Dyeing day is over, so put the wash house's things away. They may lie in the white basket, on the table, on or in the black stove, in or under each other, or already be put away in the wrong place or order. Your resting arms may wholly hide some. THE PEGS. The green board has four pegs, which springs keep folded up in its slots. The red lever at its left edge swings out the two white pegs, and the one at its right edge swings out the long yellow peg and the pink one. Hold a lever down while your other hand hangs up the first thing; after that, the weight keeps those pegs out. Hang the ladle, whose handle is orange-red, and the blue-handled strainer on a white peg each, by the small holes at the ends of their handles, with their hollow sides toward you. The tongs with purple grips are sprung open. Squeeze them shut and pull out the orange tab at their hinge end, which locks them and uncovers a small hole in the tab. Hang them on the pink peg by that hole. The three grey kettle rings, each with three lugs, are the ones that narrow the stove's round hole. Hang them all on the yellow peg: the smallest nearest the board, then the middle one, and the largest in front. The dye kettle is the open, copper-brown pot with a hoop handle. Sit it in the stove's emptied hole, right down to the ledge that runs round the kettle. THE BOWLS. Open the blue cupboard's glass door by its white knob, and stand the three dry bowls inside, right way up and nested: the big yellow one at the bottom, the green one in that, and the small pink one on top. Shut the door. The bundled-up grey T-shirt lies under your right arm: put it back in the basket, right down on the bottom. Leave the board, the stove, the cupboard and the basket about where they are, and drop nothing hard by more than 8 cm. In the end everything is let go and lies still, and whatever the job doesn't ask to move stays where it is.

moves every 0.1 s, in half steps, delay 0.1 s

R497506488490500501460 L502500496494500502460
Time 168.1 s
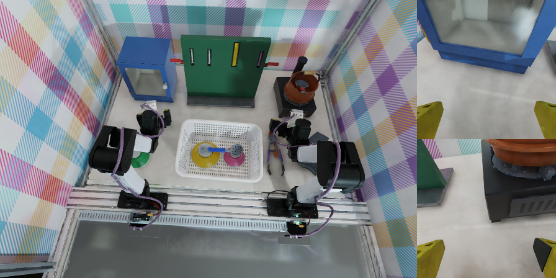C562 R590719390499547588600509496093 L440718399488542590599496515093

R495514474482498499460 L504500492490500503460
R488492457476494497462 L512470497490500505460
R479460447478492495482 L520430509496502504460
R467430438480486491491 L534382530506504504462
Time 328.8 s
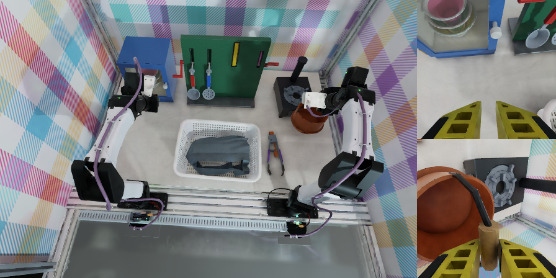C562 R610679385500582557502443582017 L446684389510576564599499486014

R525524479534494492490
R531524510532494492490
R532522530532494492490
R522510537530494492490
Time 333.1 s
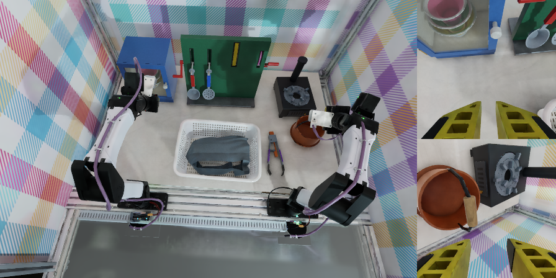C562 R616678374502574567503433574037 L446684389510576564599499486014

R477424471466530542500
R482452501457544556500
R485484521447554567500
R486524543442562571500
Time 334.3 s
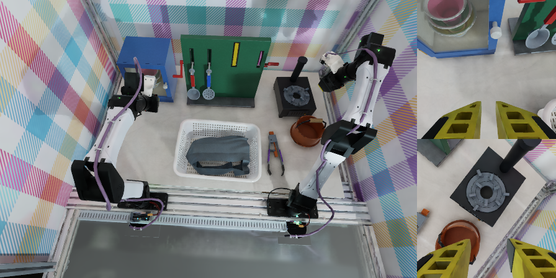C562 R616670404487590542579484560037 L446684389510576564599499486014

R507634558476518505500
R505634552478514503500
R502642542476510503500
R501628526476508503500
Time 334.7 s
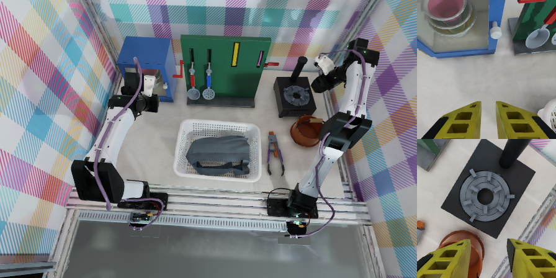C562 R616683412485591538584491554037 L446684389510576564599499486014

R499614510474504501500
R498588500476504501500
R498570496478502499500
R496566494478502499500
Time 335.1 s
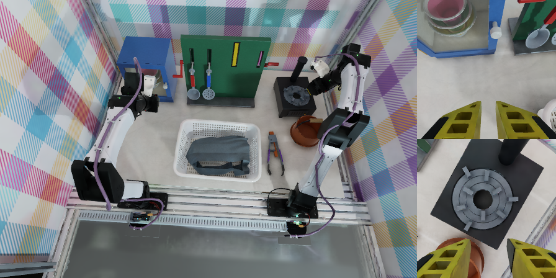C562 R617691415485592536585494553037 L446684389510576564599499486014

R496566492478502499500
R496566492478502499500
R496566492478502499500
R496560492480500501500
R497542490486500501500
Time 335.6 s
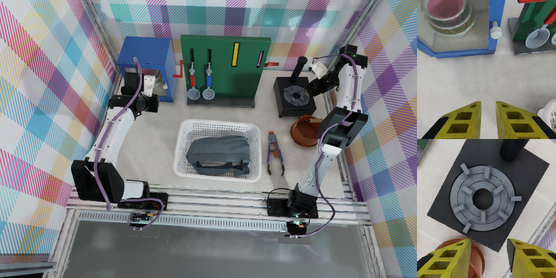C562 R616695416485594532585495553037 L446684389510576564599499486014

R499520488490500501500
R499502490
R498496494
R498494496
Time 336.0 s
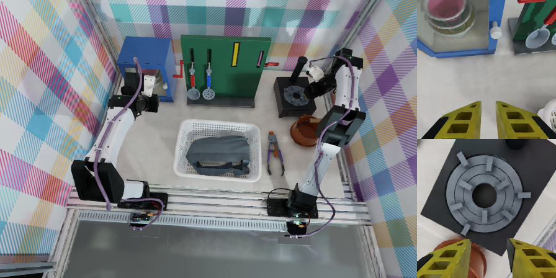C562 R616700415486595528585498553037 L446684389510576564599499486014

R498494496
R498494498
R498494500
R500494502
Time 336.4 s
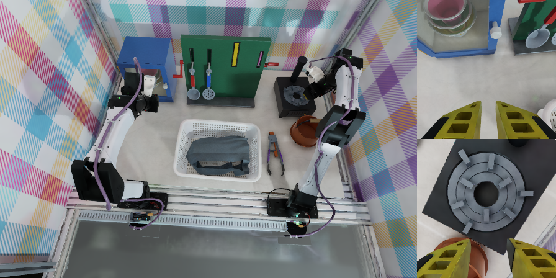C562 R616699414485595527585498553037 L446684389510576564599499486014

R500494502
hold
hold
hold
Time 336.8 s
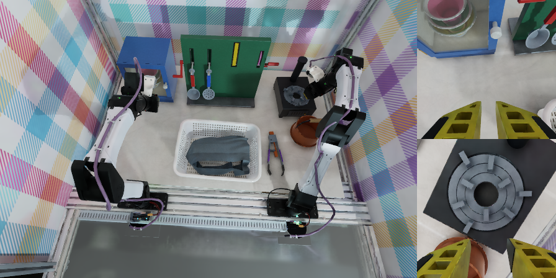C562 R616699414485595527585498553037 L446684389510576564599499486014

hold
R501508510504502500486
R501516518508502500486
R495536522508502500493
R489552525506502500500
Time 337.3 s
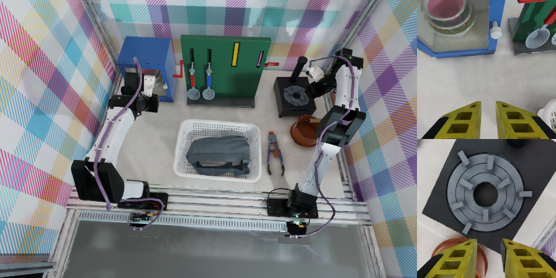C562 R616702415485595526585499552024 L446684389510576564599499486014

R487546525508502500500
R489534525510500497500
R493530522508500498500
R497526520508502498500
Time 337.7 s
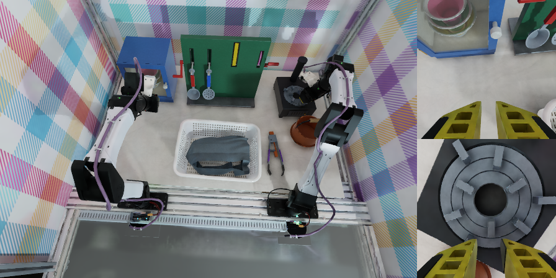C562 R614709416484596525585500552024 L446684389510576564599499486014

R497520516506502498500
R496524508
R498516506
R500514506
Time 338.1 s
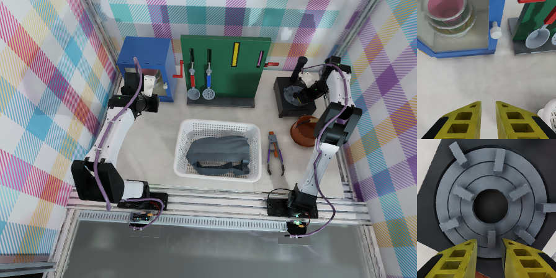C562 R613712417485595526585499552024 L446684389510576564599499486014

R502510502
R502510500
R502510500
R502510500
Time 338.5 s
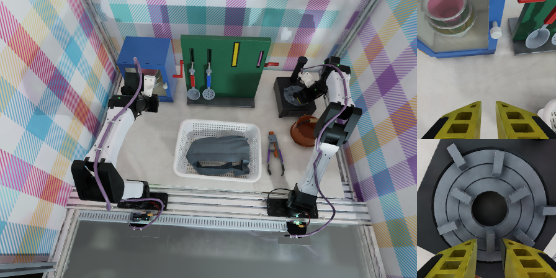C562 R613712418485595527585499552024 L446684389510576564599499486014

R500506496
R500506494
R500502494
R499500490
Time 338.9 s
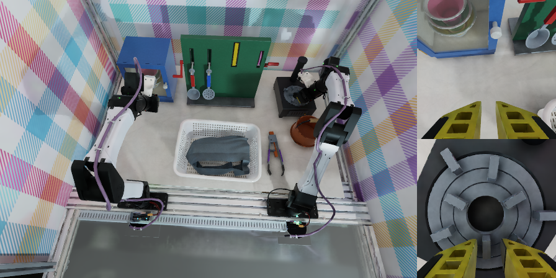C562 R613713419485594529586497552024 L446684389510576564599499486014

R499500488
R499500488
R499500488
R497500490
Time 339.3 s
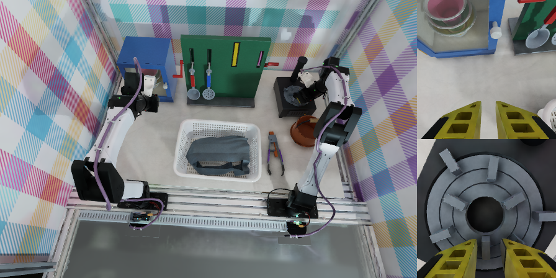C562 R613713419485594530586497552024 L446684389510576564599499486014

R497500490
R497500488494498502476
R497502486494498502476
R502500494498500500492
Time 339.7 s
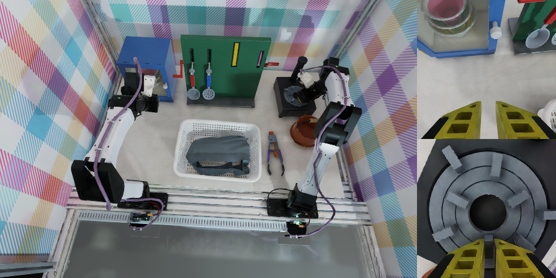C562 R613713418485595528586498552008 L446684389510576564599499486014

R502498498500500500493
R502498498498500500493
hold
R500496494
R499492490494500502493
R497474484492500502493
R495454478490500505493
R493424472492500502493
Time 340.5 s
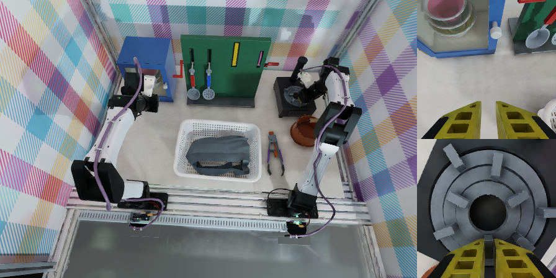C562 R613712418486595527586498552008 L446684389510576564599499486014

R490406466494500504493
R484394457498500506493
R482380459506500504493
R482360467516500501493
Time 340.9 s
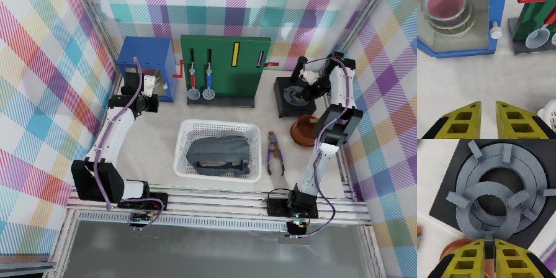C562 R611703411485597519586504551008 L446684389510576564599499486014

R483340475526500499493
R479328477534500496493
R475328475538500496493
R463328476542500496493
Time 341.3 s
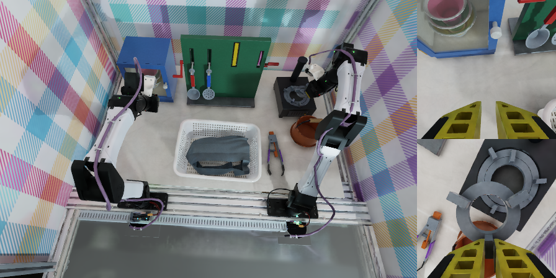C562 R609685404486596522586501552008 L446684389510576564599499486014

R455328476546500496493
R426358470536496498493
R406386463526494501493
R382440462510492505493
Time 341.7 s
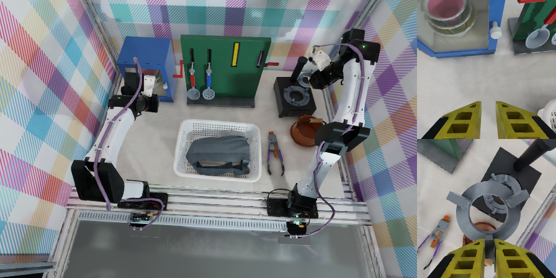C562 R601665400488592538584489553008 L446684389510576564599499486014

R372480464501490510493
R371516479499490510493
R372528503507490510493
R388536536518492509493
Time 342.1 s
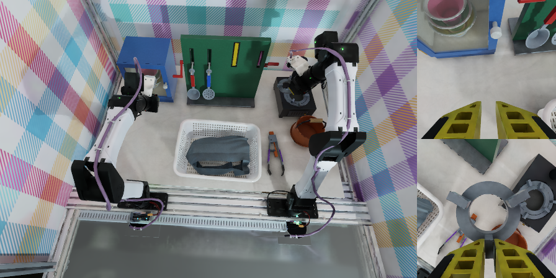C562 R577669389483595525578498563008 L446684389510576564599499486014

R399534565530492508493
R424542586535496510493
R441548597535498510493
R455552598535500510493
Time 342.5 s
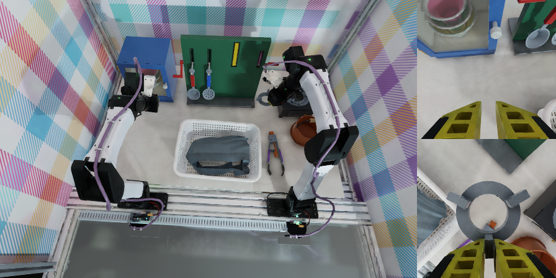C562 R564684390481596519573500568008 L446684389510576564599499486014

R459556602532500508493
R463568598528500509493
R463578594526500509493
R466594586522500509493
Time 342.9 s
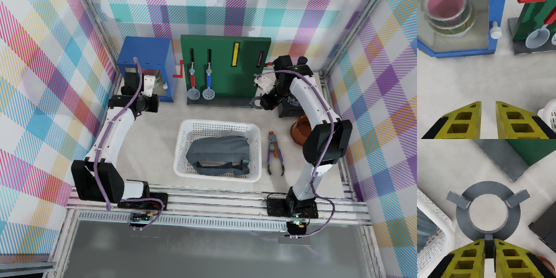C562 R561697395481596521573499569008 L446684389510576564599499486014

R466596582520500507493
R468594578520500509493
R468590576520500509493
R471582570520500509493
